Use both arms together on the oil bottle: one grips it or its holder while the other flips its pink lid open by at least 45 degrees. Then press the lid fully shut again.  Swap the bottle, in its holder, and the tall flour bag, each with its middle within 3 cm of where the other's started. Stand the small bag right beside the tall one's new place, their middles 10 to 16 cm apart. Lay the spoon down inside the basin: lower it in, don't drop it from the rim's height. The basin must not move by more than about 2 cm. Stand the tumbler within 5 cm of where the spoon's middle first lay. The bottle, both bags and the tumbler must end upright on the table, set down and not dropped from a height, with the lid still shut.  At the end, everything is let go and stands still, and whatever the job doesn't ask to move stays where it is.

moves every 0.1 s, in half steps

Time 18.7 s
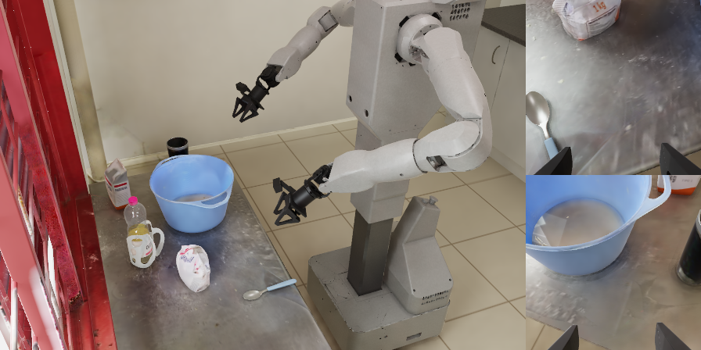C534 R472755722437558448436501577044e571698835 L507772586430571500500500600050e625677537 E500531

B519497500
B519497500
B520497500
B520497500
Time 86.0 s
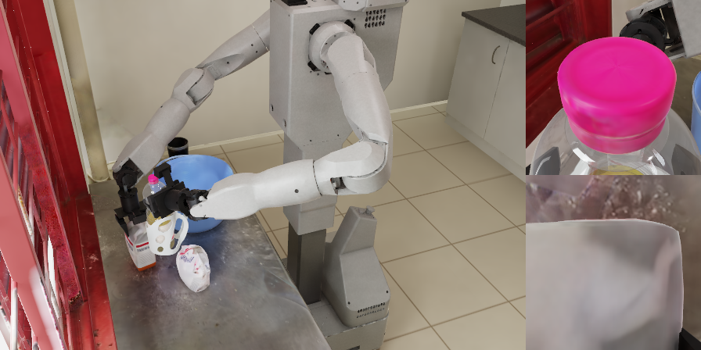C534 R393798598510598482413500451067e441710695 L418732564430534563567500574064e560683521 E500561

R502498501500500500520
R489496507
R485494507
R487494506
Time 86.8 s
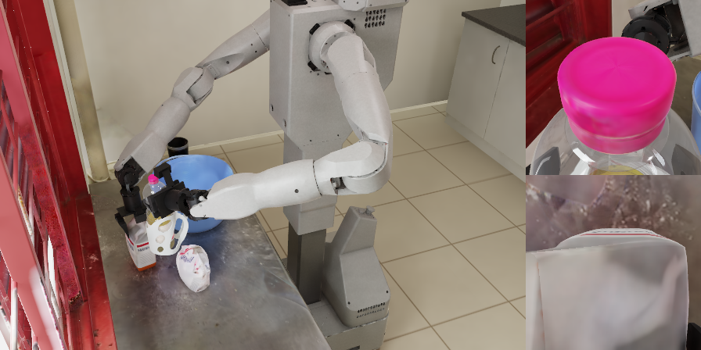C534 R395794598511598483413501450078e440709697 L418732564430534563567500574064e560683521 E500561

R489416500
R489438502
R496448511
R508450520498502499500
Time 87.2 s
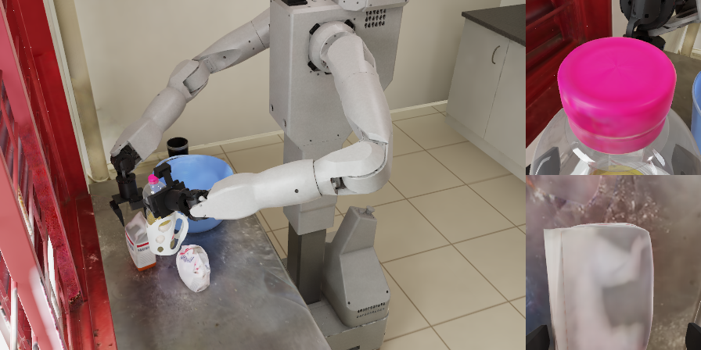C534 R393782598510598482413499451078e436705702 L418732564430534563567500574064e560683521 E500561

R520454544495502496500
R521460561493504495500
R513474558494504498500
R516482563495504496500 L499484502
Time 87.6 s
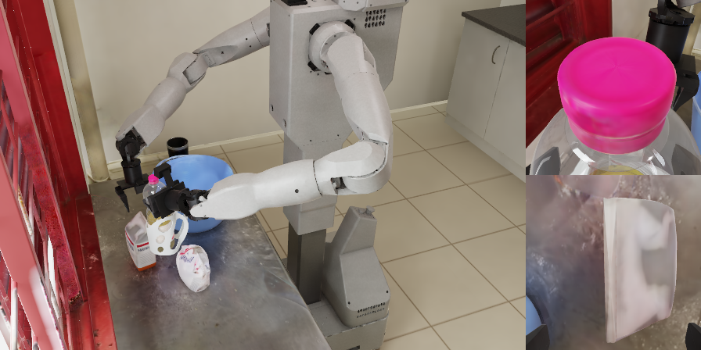C534 R396774606511597478412499452078e433704717 L418732564430534563567500574064e561683521 E500561

R524478564493504495500 L498472506
R536470566492502493500 L497460508
R517482553495502496500 L497464503
R511484557495504496500e512508568 L493476512
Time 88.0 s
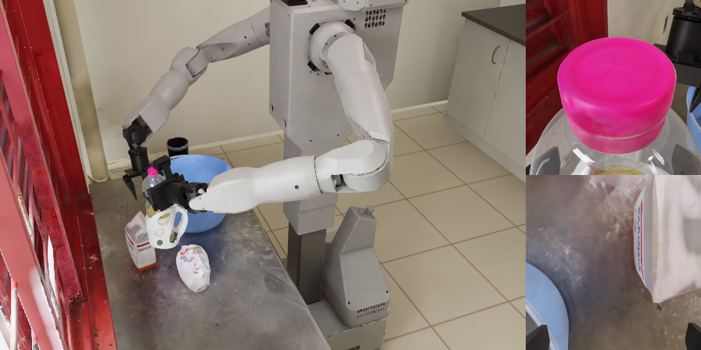C534 R401770617513595473412499453078e433705732 L418727566430534563567500574064e561682521 E500561

R518478562492504497500 L491486524
R532476571491504495500 L491488537
R516490561498504495500 L492488527
R510492561498504495466 L486488540
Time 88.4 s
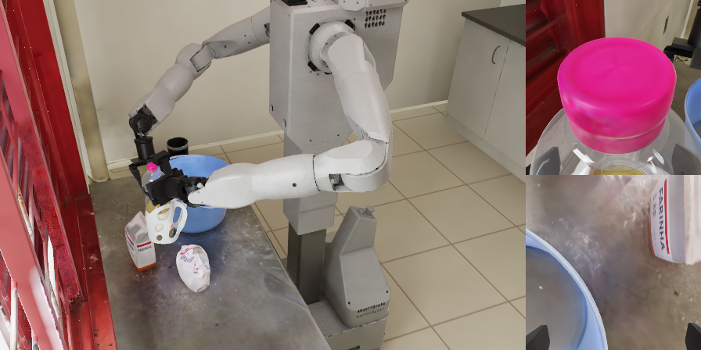C534 R404767628515594469411499455072e436706746 L416726571430534563567500574064e559682521 E500561

R514480562495504496466 L479490552
R522472569491502497479 L478490567
R510488561 L485490554
R506496566497504497500 L482494555
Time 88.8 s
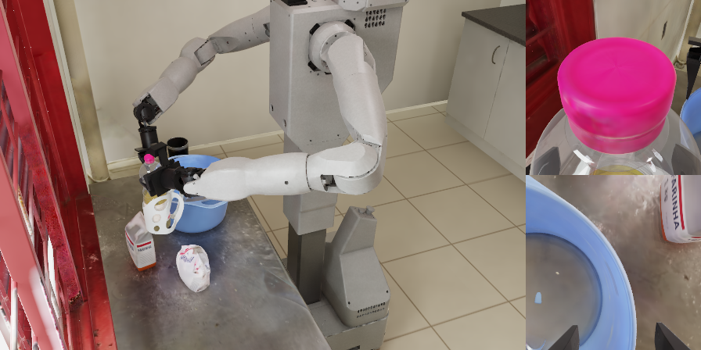C534 R406763638515592464410498457044e439705758 L413725581430534563567500574064e555685522 E500561

R508490567495502496500 L474496559
R515484576493500495500 L468494571
R504492561 L478492562
R498496563499504497500 L477492564
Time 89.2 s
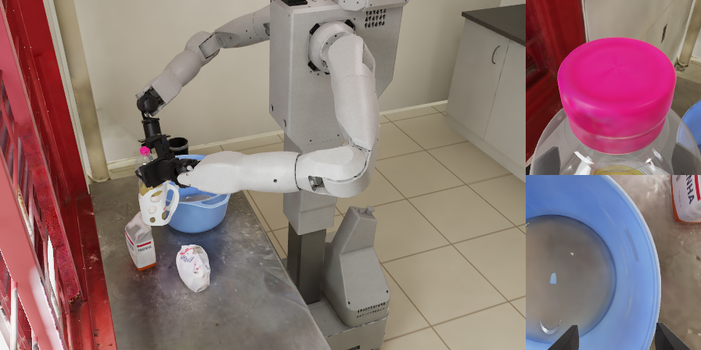C534 R407761650517591461409499458044e443703770 L408725591430534563567500575064e549688524 E500561

R500494564495502496500 L471496562
R504492576493502495500 L463496567
R497498563 L474494554
R496502563499504497500 L471494556
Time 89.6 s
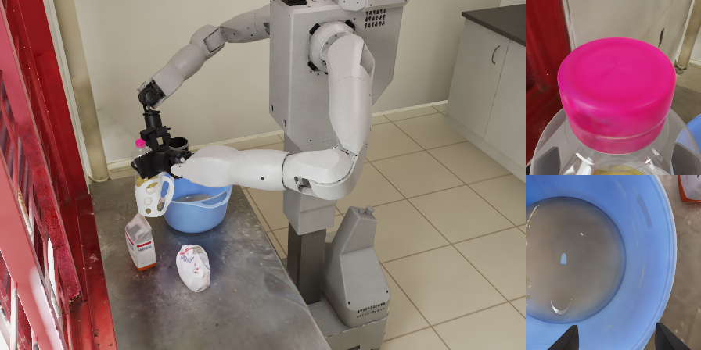C534 R406761662517589458409499459044e448700780 L403724602430534563567499574064e541692527 E500561

R498498563495500496500 L464498557
R501498575493500495500 L456500563e439508521
R494502564e531488545 L467496550e454502515
R494502564498504499500e531488543 L468490554
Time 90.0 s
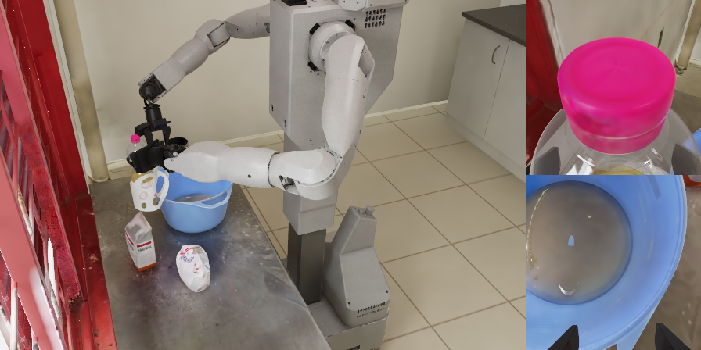C534 R404760674518587455408498460044e453697789 L397726612430535563567499574064e532694530 E500561

R500504564495502496500 L457490555
R504506578496502494500 L448496562499498502490
R497506563 L465496551
R493500561498502499500 L471502556
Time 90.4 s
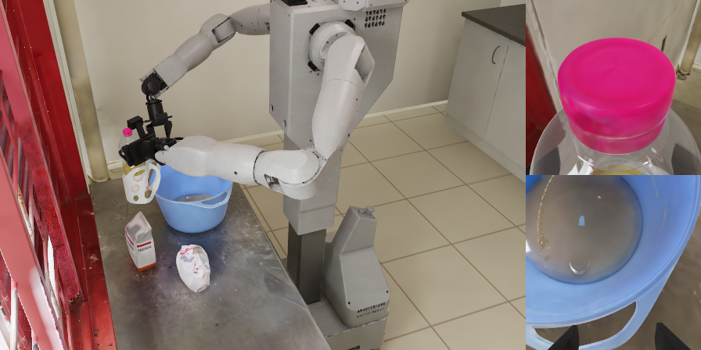C534 R404761686519586453408499461044e458694797 L389726622430534562566500575064e523697536 E500561

R494498564494502498500 L466510558
R496502577493502495500 L455516560
R496506564 L465508549
R495504562497504497500 L470508553
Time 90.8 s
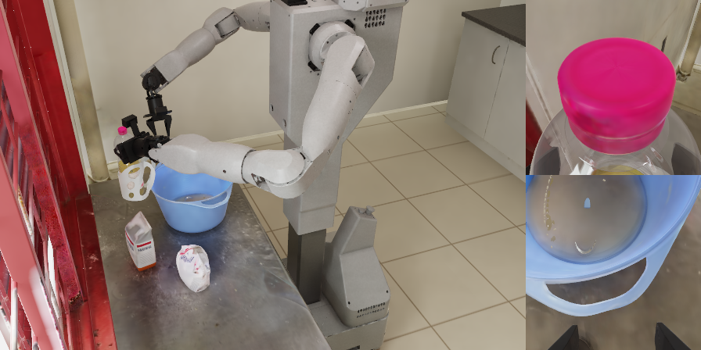C534 R403762697520584449408499462044e463689803 L383730630429535562566499575064e515701542 E500561

R494500564492504497500 L466514558
R494504576493504495500 L459522566
R493506566 L472516549
R493502561497504497500 L475516552
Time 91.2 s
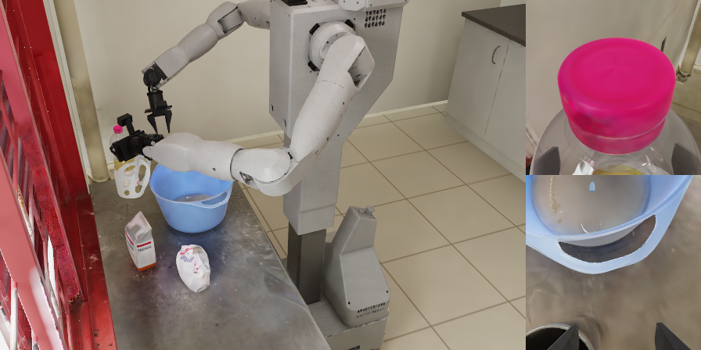C534 R401763709520581445407499464044e467685808 L377734640430535562566500575064e507704549 E500561

R495498562492502497500 L471522556
R494504575493502495500 L464536564e453510549
R496506564 L478528549e466506536
R495502556497504497500 L481522553
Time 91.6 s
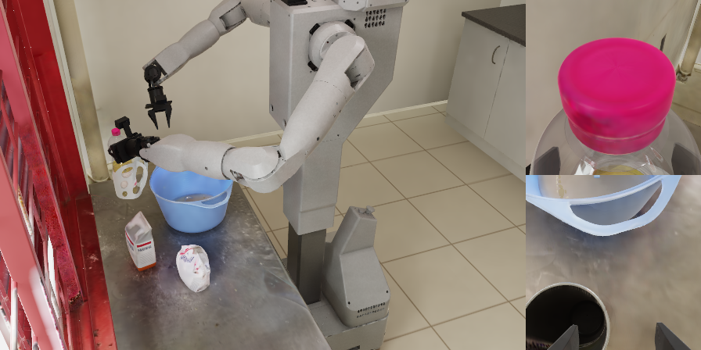C534 R400764721521579442406499465044e471681812 L372741648430535562566500575064e500707556 E500561

R497502554492502497500 L470518555
R495506566495502496500 L461528560
R496504554 L478526549
R496502541499502497500 L485532554
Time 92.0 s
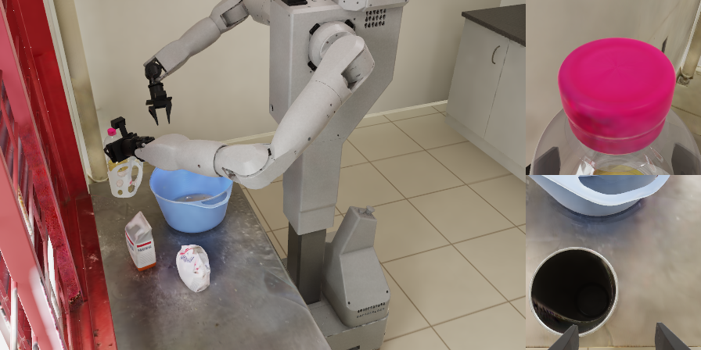C534 R398764731521577439406499466044e473679814 L366746656429535562566500575064e494709564 E500561

R500504534494502498500 L480536556
R500508540494502498500 L471540564
R501508532 L481530548
R505514510 L485530552
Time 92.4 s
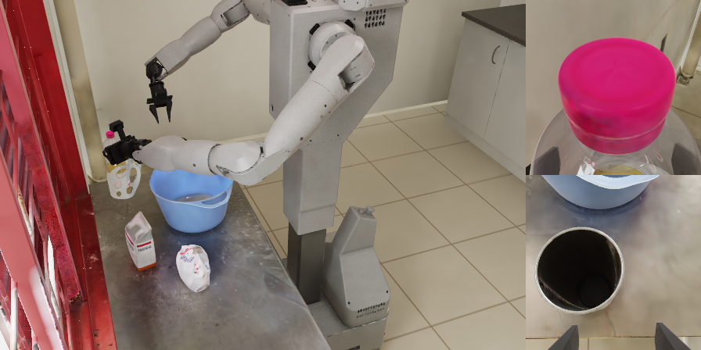C534 R398766737521575437405499467044e474679815 L362754665430535562566500575064e490713574 E500561

R509522488 L480534555
R514530479 L473544563499500502490
R516524480 L484534550
R510510489 L487530555
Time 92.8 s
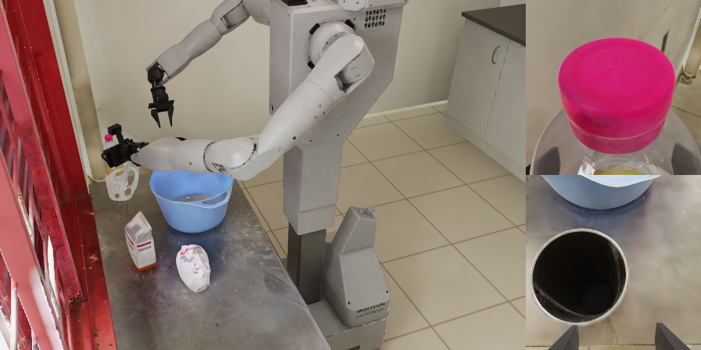C534 R400771734522575437406500467044e474681814 L357762672429535561566500576064e486715584 E500561

R503500497e503508499 L482534557
R501496496e504506499 L478534554
R507502498 L487540548
R515510499 L495538545
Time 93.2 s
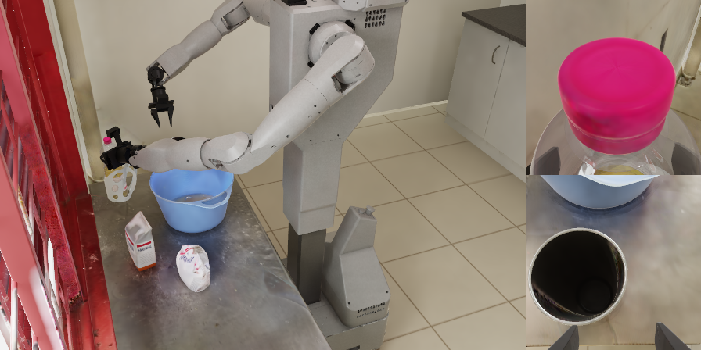C534 R400771734522575437406500467044e474681814 L353769679429535561565500576064e483717594 E500561

R503498497 L494532534
R492490497 L499528525
R496492499 L500524519
L501516515
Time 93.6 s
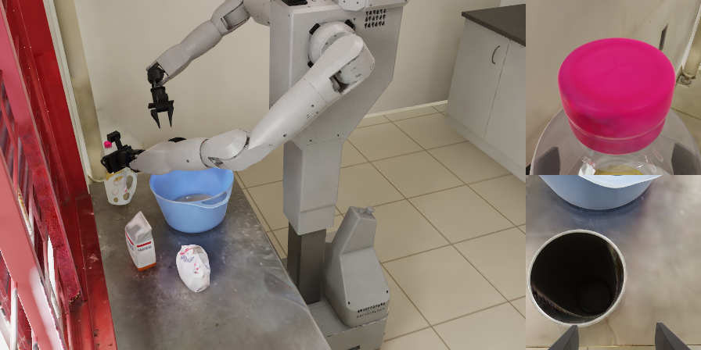C534 R399770734521575437405499467044e474682814 L352775681429535561565500576064e482719601 E500561

L504516512
L504512512
L504512512
L504512512
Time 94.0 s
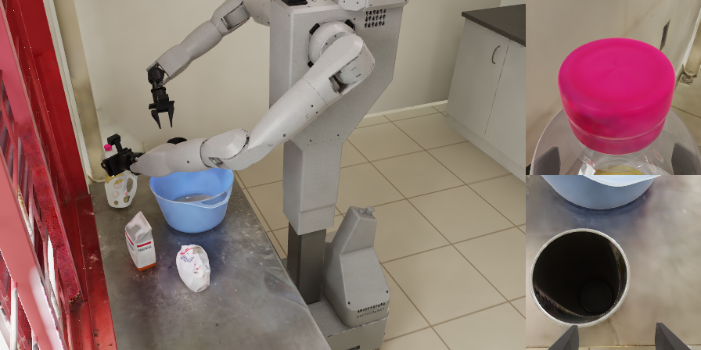C534 R400771734521575437405500467044e474682814 L352778681429535561565500576064e482719603 E500561

L505512515
L505512515
L505508515
L505502515
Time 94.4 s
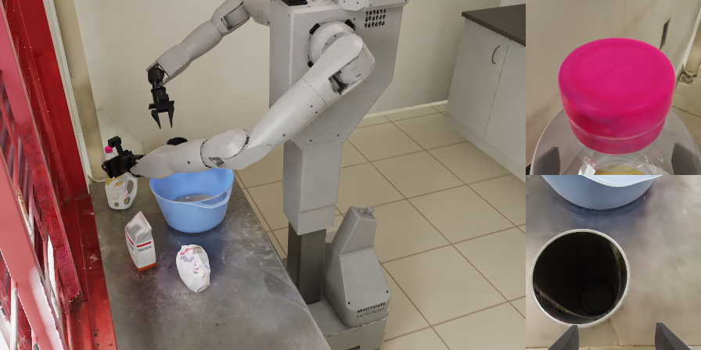C534 R400771734521575437405500467044e474682814 L352780682429534561565500576064e482720604 E500561

L504498512
L504498512
L504498512
L505498510
L504498508
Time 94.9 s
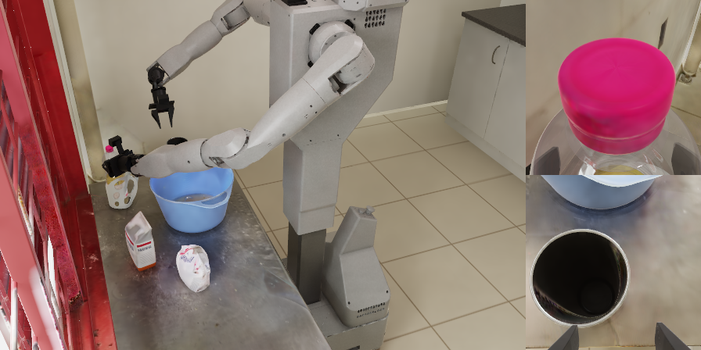C534 R400771734521575437405500467044e474682814 L352780683429534561566501575064e482720605 E500561

hold
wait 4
L500502500
L500506500
L500506500500498500527
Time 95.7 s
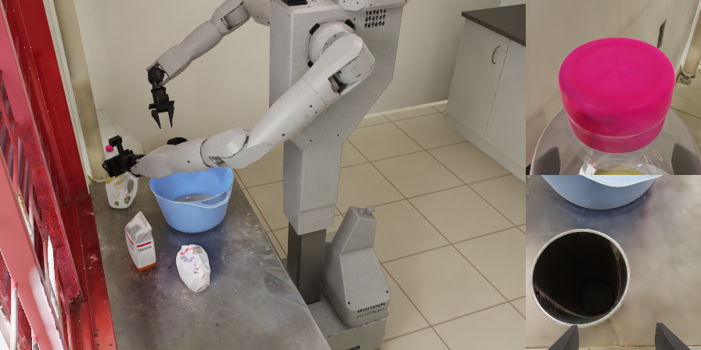C534 R400771734521575437405500467044e474682814 L352780683429533562566501575065e482720606 E500561

L501506496499498497527
L503504497499500497524
L505514491498498495505
L503516486
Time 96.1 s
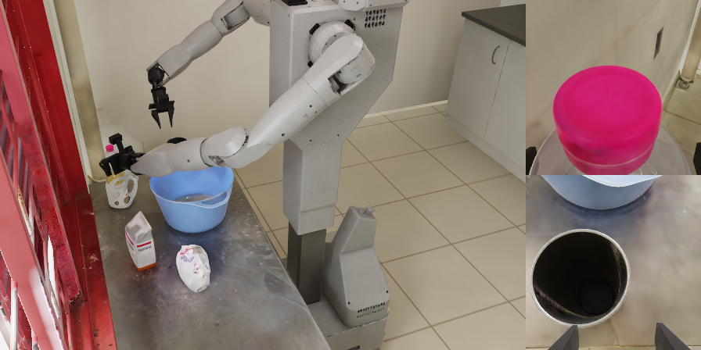C534 R400771734521575437405500467044e474682814 L352778685429532563566501575089e482720606 E500561

L505518485498498495500
L504514489
L516500478
L530486470
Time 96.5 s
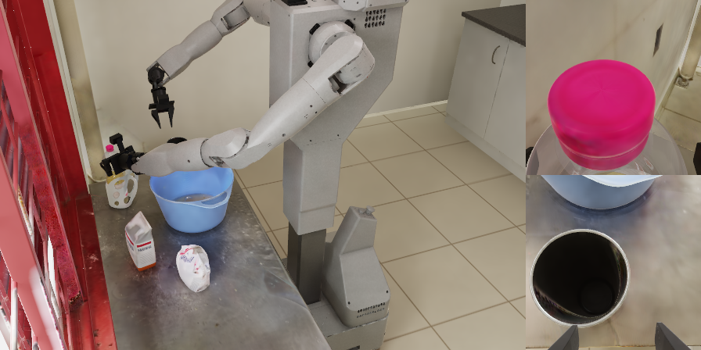C534 R400771734521575437405500467044e474682814 L354777685429533563566500575089e483720603 E500561

L545478450
L549478435
L539486446
L539494446495500496500
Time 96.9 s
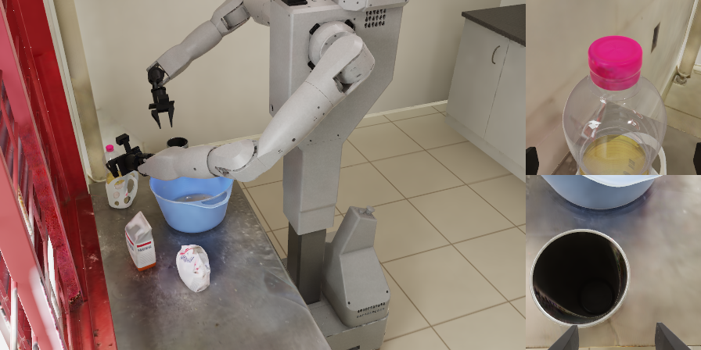C534 R400771734521575437405500467044e474682814 L361774675429534562566500575089e489720587 E500561

L543496445490502492500
L542490460492504493500
L537496443490502492500
L540494436490502492500
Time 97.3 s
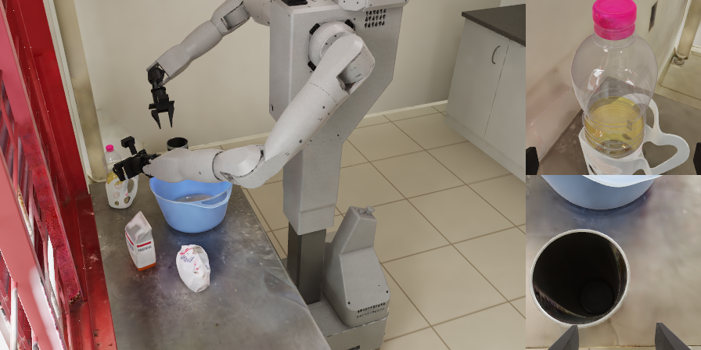C534 R400771734521575437405500467044e474682814 L370773668433541562568501574089e493718577 E500561

L547492428489502490500
L529496449492500493500
L528494451492500493500
L537494450490502492500
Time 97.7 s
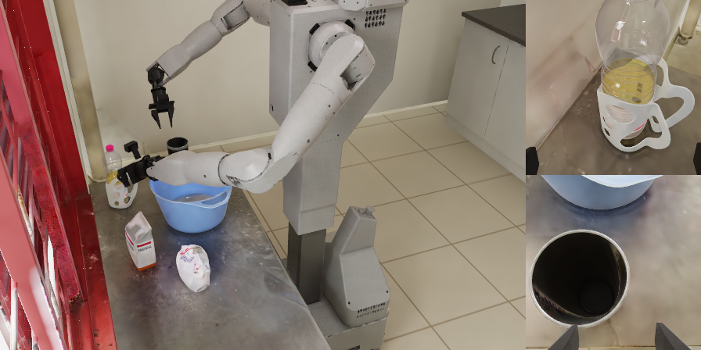C534 R400771734521575437406500467044e474682814 L377773657436549559568501573089e498715566 E500561

L550490444489504490500
L529494449492500493500
L527496444492500493500
L538496441490502492500
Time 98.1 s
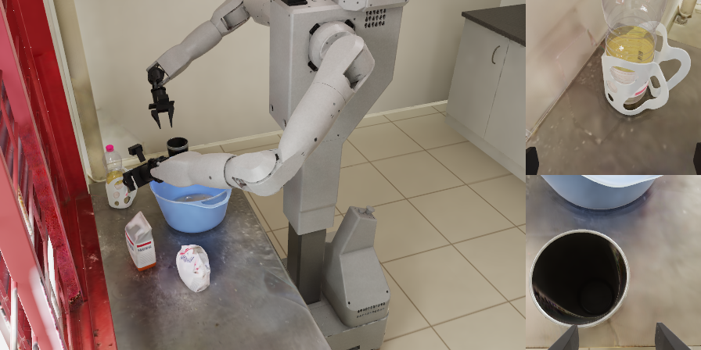C534 R400771734521575437406500467044e474682814 L384773648439556557569502572089e503711557 E500561

L551492442491504490500
L530492451494500494500
L528496446493500495500
L539496444492500493500
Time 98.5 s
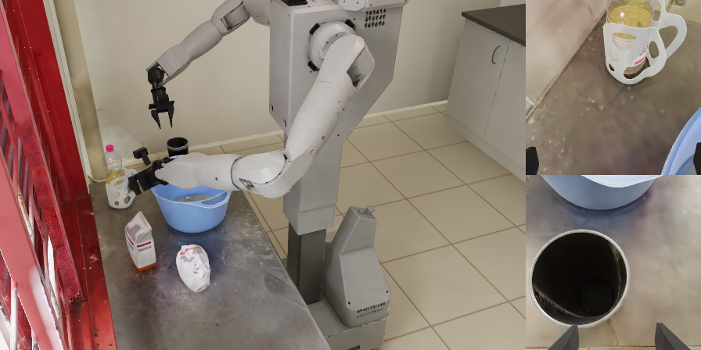C534 R400771734521575437406500467044e474682814 L391773639443561555570502571089e508707550 E500561

L550494439492502493500
L530496451493500495500
L530498447493500495500
L537498443492502493500
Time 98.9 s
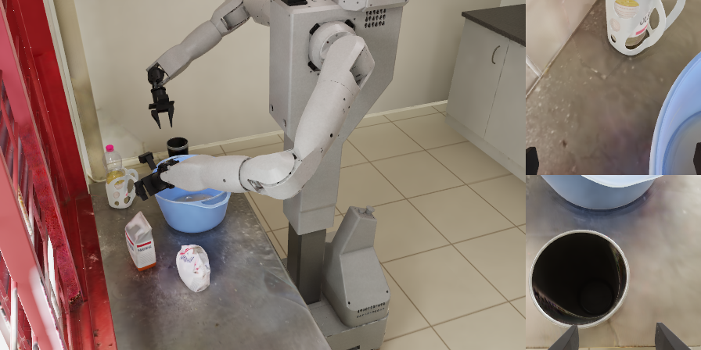C534 R400771734522575437406500467044e474682814 L399773631446566553571501570089e514703543 E500561

L550494439491504490500
L529494449491500495500
L528496446491500495500e536488477
L539502446492502493500e540488476
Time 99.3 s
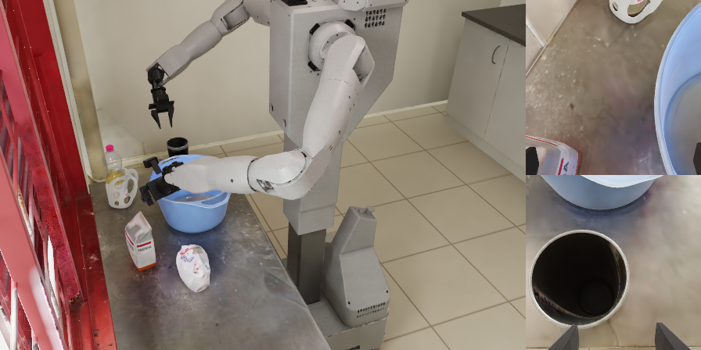C534 R400771734522575437406500467044e474682814 L405772621450571550572502569089e520699538 E500561

L552504444493502491500
L539510452492500493500
L534508446492500493500
L537504445494502494500
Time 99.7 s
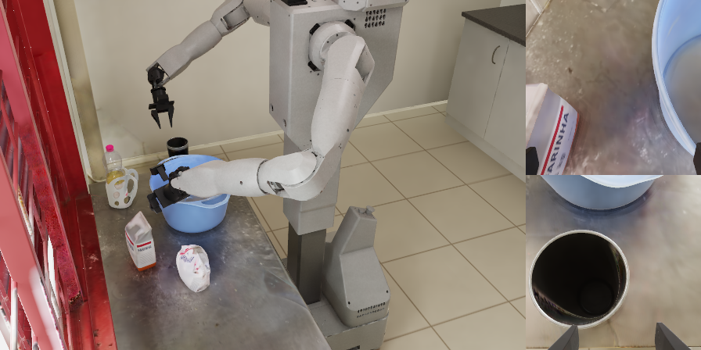C534 R400771734522575437406500467044e474682814 L414775612455576547573501568089e527697534 E500561

L545502442492502493500
L530502451492500497500e538492484
L534508448490500492500e536494488
L542512449491502490500
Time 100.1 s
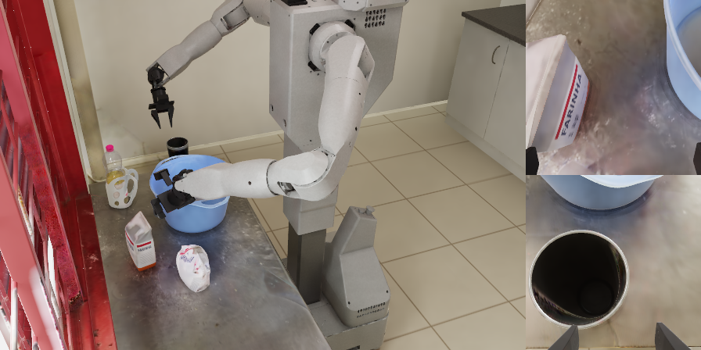C534 R400771734522575437406500467044e474682814 L420775602458580543574502568089e533695530 E500561

L558522446488504485500
L537512458491502490500
L528506451490500492500
L532504448490502492500
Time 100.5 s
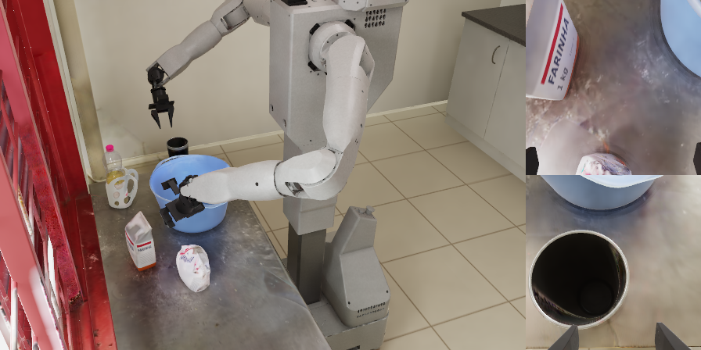C534 R400771734522575437406500467044e474682814 L428779594465585539575500566089e538692528 E500561

L543508439488502491500e536486488
L532508454492500493500e531496492
L534514453492500493500
L544520454491502490500
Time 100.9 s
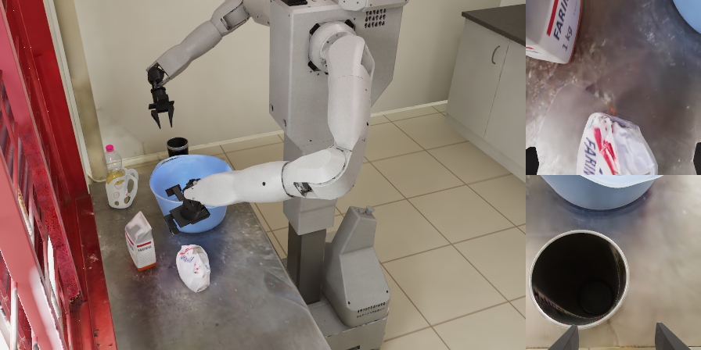C534 R400771734522575437406500467044e474682814 L434781586470589534576501565089e543690526 E500561

L539516457491502490500
L530516458492500493500
L520514463493500495500
L517514472495500496500e516506502
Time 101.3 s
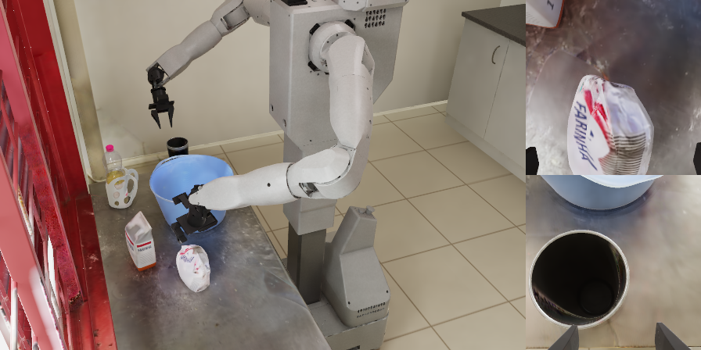C534 R400771734522575437406500467044e474682814 L440784580475592531577500564089e545689525 E500561

L512510483e514510503
L510518489
L515526495
L508524496
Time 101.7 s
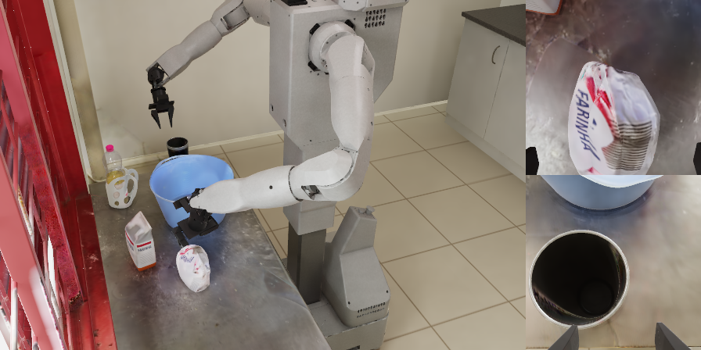C534 R400771734522575437406500467044e474682814 L441787578475592530576500564089e547691526 E500561

L503518497
L503516499
L504516501
L503518499
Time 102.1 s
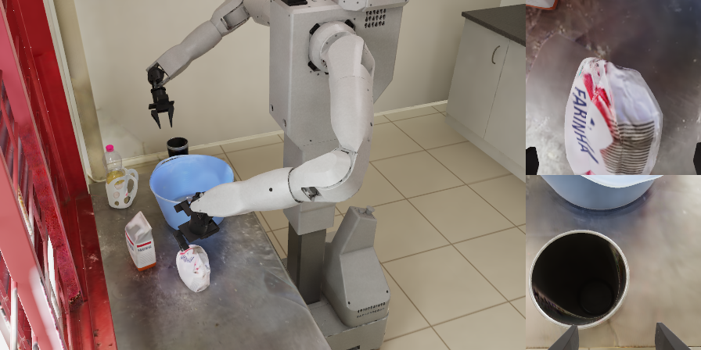C534 R400771734522575437406500467044e474682814 L442790577476592530576499564089e546692526 E500561

L503512499
L502504501
hold
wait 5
L503518497500506500500
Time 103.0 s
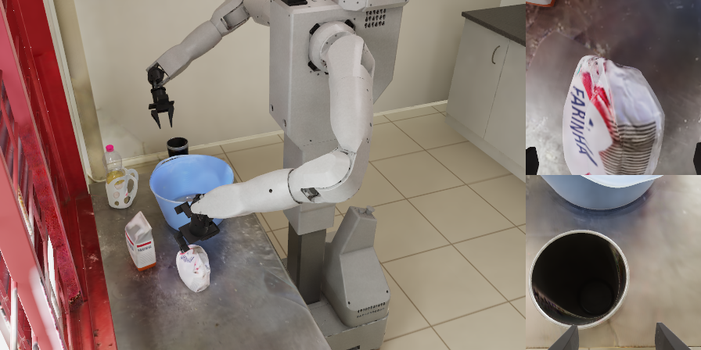C534 R400771734522575437406500467044e474682814 L442791577475592530577500564089e546693526 E500561

L504538495500508500500
L504552495
L504550499
L503544503
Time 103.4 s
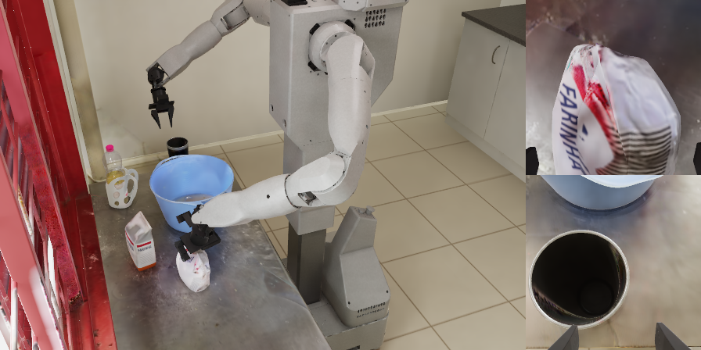C534 R400771734522575437406500467044e474682814 L442801576476592530579500562089e544696528 E500561

L501524503e502522511
L500518500e505522510
L504520501
L508528501
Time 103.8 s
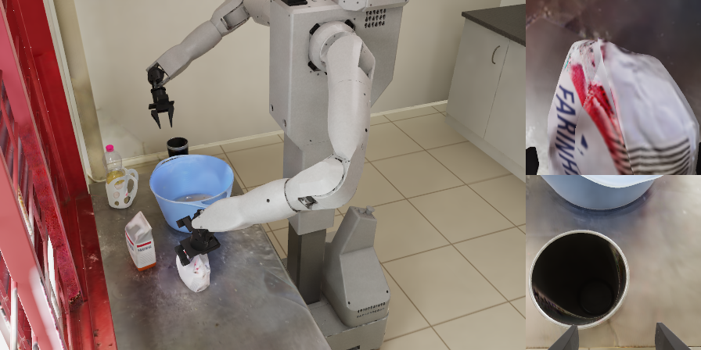C534 R400771734522575437406500467044e474682814 L442805576476592530579500562089e544700530 E500561

L504520501
L500510500
L500506500
L500510500
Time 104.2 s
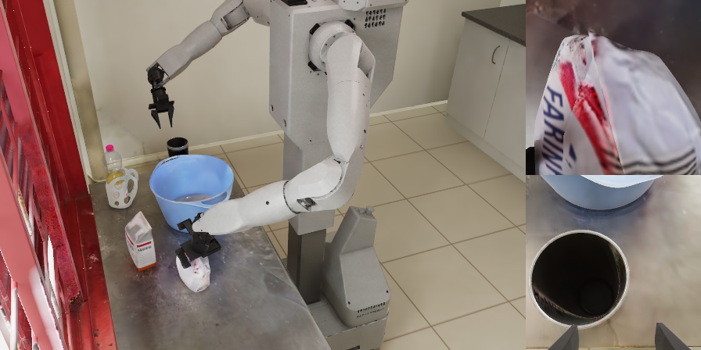C534 R400771734522575437406500467044e474682814 L442808577476592530579500562089e544701531 E500561

L500514500
L500512500
L500504500500502500460
L502498501500502500460
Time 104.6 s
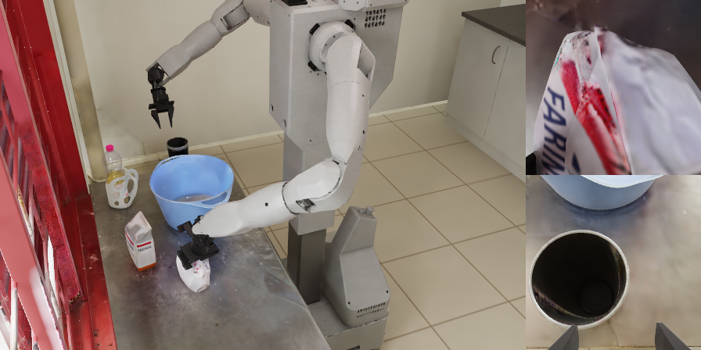C534 R400771734522575437406500467044e474682814 L441810576475592530579501562075e543702531 E500561

L504498501501500498460
L504498501501500498460
L502498501501500498460
L502498501501500498460
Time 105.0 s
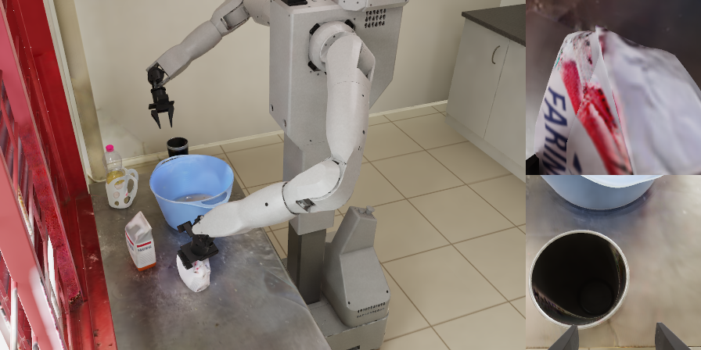C534 R400771734522575437406500467044e474682814 L442810576476592530579501561073e543702531 E500561

L504498501
L504498501
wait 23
L497476503
L496456505
L484440522
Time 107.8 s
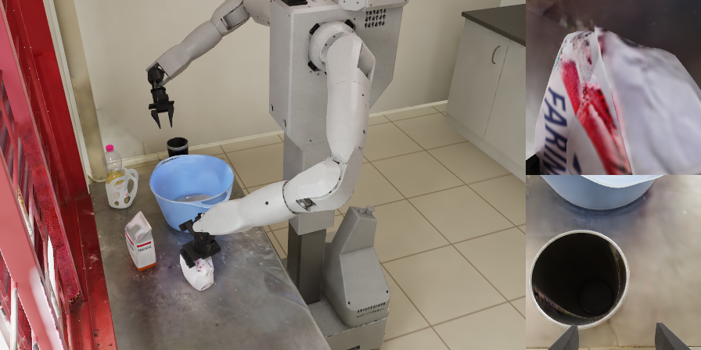C534 R400771734522575437406500467044e474682814 L445809578481594530579497561072e543702531 E500561

L464428529502500507490
L433428544500498511490
L419434554500498513490
L432452548502500511490
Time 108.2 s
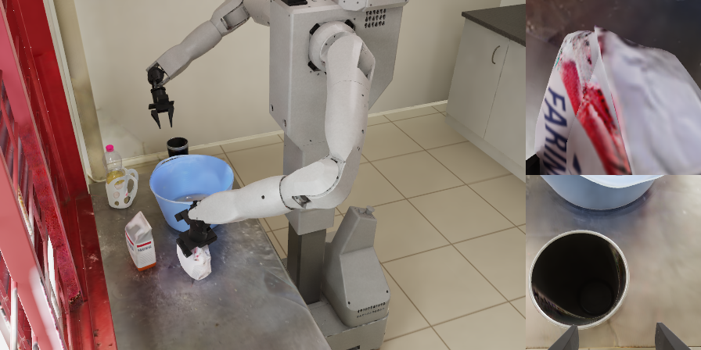C534 R400771734522575437406500467044e474682813 L440802584480594528578498563072e540701532 E500561

L437468550505502510490
L437480545501500509490
L446480527499498508490
L445492516500500511490
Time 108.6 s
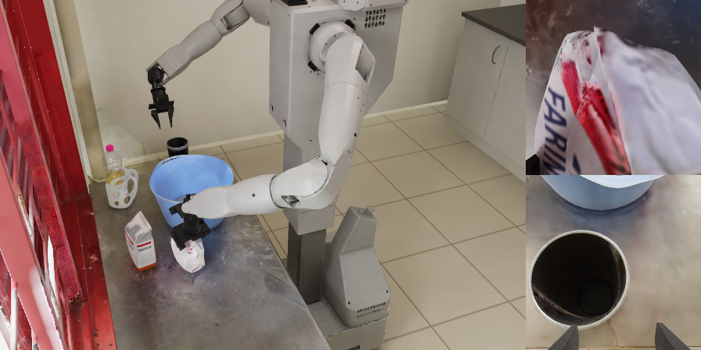C534 R400771734522575437406500467044e474682814 L435803592480594529578497562072e535704535 E500561

L448500509503500510490
L454504503501500509490
L461504501501500509490
L466500505501500509490
